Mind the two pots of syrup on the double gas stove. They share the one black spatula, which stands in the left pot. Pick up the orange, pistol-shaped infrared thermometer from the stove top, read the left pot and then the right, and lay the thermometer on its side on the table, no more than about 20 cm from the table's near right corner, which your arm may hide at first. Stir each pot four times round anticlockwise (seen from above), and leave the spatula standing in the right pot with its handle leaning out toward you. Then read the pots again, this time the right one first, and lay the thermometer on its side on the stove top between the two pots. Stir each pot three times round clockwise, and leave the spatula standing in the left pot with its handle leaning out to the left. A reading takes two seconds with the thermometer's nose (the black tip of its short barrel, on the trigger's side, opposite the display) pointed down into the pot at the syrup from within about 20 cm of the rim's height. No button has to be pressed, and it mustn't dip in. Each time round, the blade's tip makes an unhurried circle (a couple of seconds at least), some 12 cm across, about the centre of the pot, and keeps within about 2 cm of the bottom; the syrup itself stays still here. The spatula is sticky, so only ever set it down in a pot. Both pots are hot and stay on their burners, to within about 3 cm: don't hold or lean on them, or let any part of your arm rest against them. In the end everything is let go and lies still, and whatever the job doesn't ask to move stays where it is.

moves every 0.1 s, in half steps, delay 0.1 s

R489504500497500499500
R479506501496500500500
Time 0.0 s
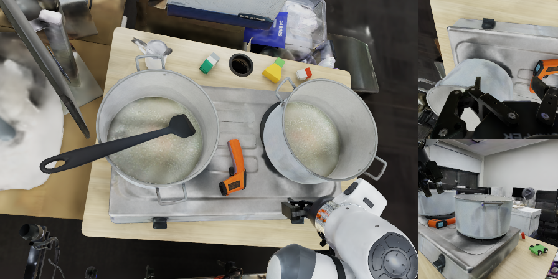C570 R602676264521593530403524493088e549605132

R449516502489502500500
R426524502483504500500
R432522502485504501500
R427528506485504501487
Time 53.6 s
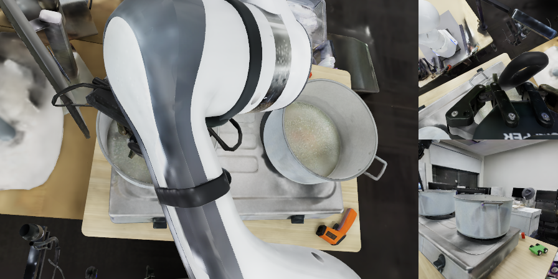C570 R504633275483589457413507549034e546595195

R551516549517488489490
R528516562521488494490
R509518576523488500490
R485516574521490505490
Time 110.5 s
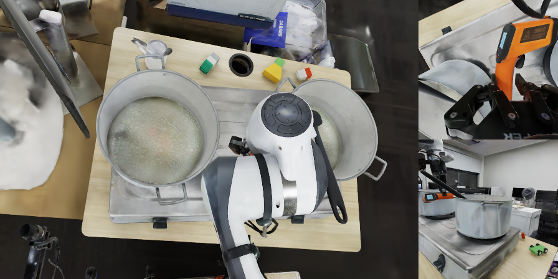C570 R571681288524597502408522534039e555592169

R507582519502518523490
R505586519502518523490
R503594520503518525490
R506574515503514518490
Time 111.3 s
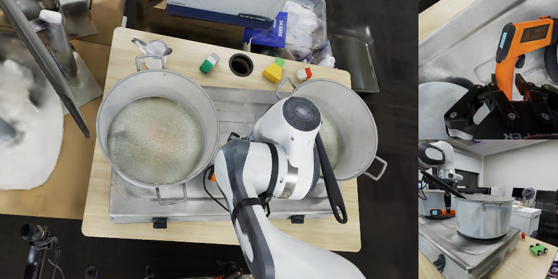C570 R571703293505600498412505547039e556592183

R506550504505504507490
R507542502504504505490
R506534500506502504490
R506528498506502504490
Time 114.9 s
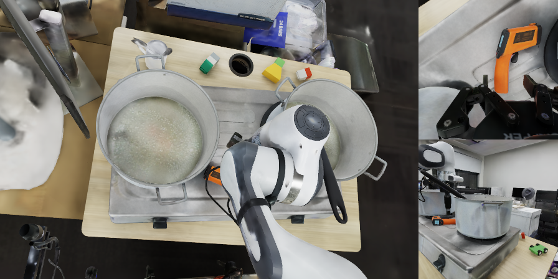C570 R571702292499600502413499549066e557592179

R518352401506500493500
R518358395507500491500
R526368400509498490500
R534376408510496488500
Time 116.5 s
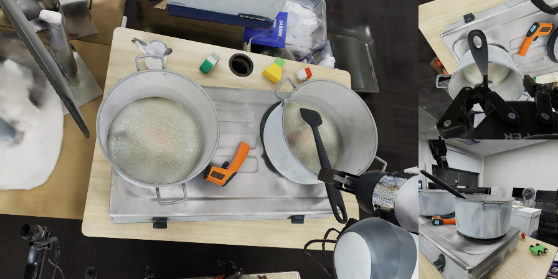C570 R603649272506596529404497528066e561601140

R549482499500496494500
R540484500497498493500
R538486498497498493500
R535488497497498493500
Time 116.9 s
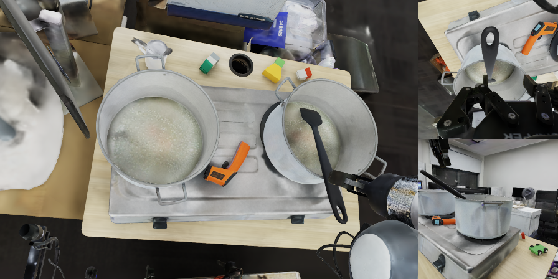C570 R608648271505595530404497526066e562601140

R535488497495498493500
R537488495496500495500
R531488497495500493500
R525488497495500493500
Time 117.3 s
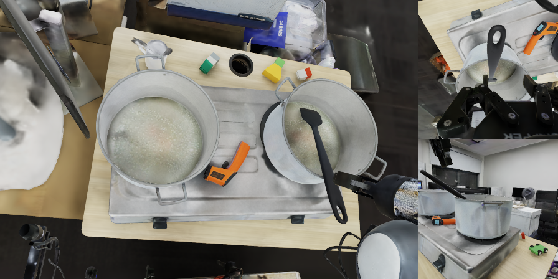C570 R611648271505595530403497525066e562601140

R518490497495500493500
R516490498495500493500
R516490498495500493500
R514490497496500495500
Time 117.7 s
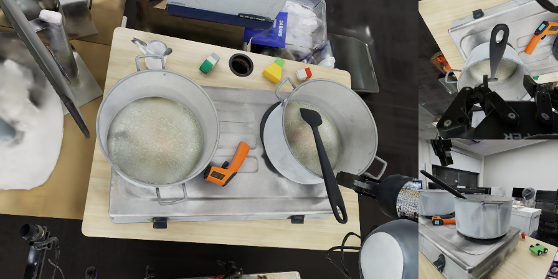C570 R612647271506595530403498525066e562600141

R509494496
R505498496
R502500495
hold
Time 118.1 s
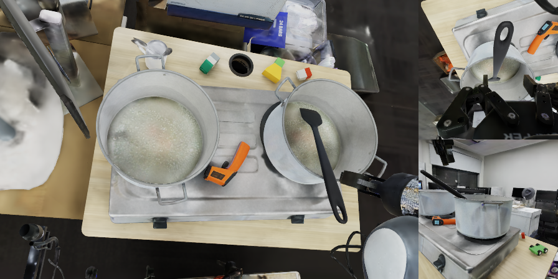C570 R614646271508595529403500525066e562600142

hold
hold
hold
hold
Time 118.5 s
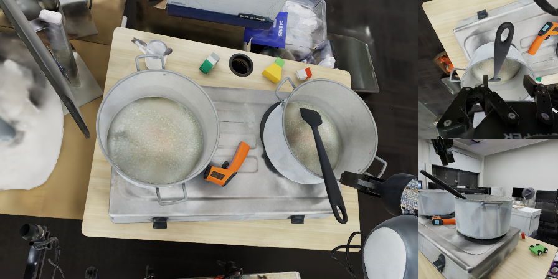C570 R614646271508596528403501525066e562600142

hold
R497510499
R497522499
R499550498
R500576500
R503590503
R502590506
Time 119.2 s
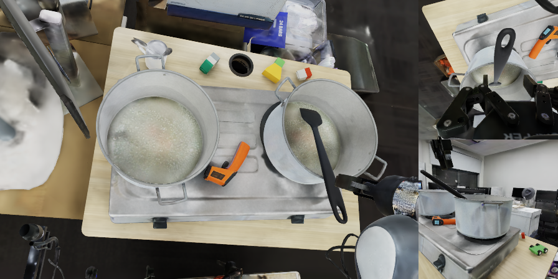C570 R613652270508596526403501525066e561600142

R503582507
R503560507506498500500
R503548507506498500500
R504540509506498500500
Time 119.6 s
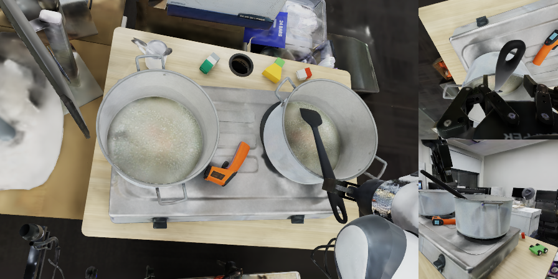C570 R613663269507597525403501525066e561600142

R504536509506500500500
R504534509506500500500
R504530509508500499500
R504528511508500499500
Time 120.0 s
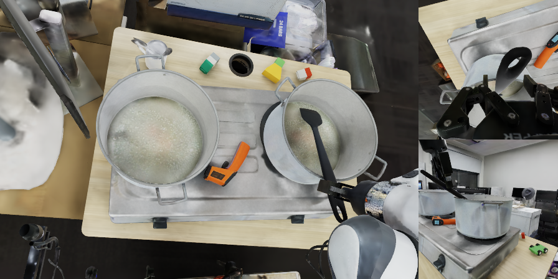C570 R613667269507597525403501525066e561600142

R504528509508500499500
R504524509506500500500
R504518509506500500500
R504512509506500500500
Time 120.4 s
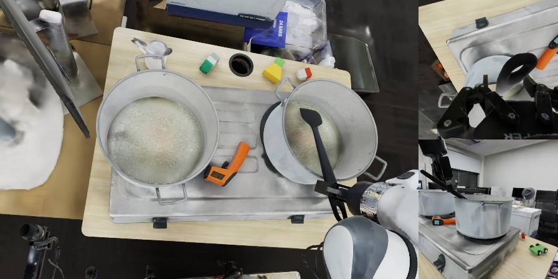C570 R613670269507597525403501525066e561600142

R504510509506500500500
R504508509506500500500
R504506509506500500460
R501504508506500500460
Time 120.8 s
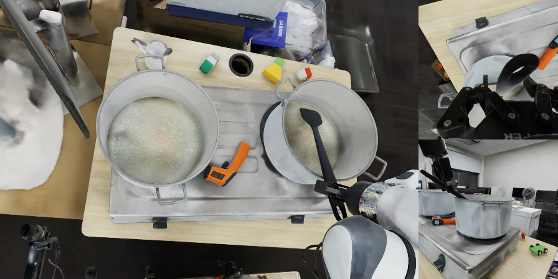C570 R614671269507596526403501525064e561600142

R500502506504498500460
R497498503503498501460
R497496503502500499460
R497496503502500499466
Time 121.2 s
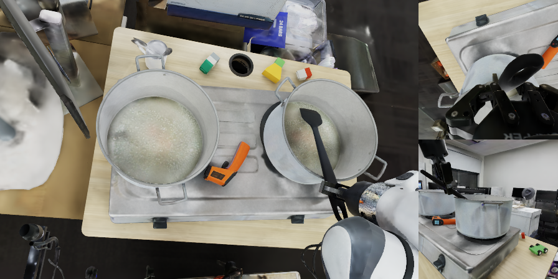C570 R614671270508596527403501525034e561600142

R497496503502500499466
R497496503503500501466
R497496503
R497496503
R497496503
R496496501
R496496501
R496498501
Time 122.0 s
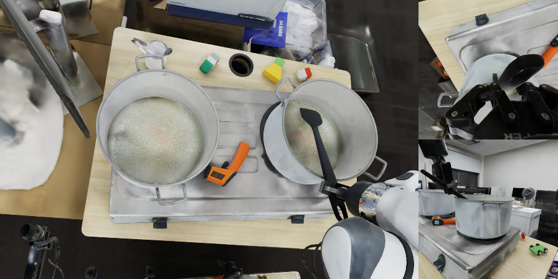C570 R614671270508596528403501524034e562600142

hold
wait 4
R499492498
R499486496
R497468493499502503490
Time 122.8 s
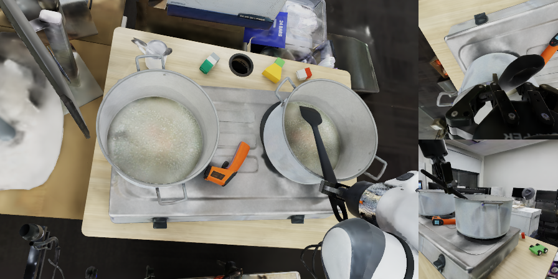C570 R614671270507595529403500524034e562600141

R495450491498504505490
R487430494491506505490
R478414500486508508490
R470406516478512510490
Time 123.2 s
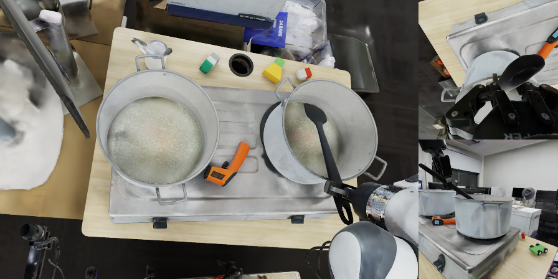C570 R614665270507595529403499526034e562601140

R466406530472514511490
R468412546467516510490
R471418558464516512490
R474426567460518513490
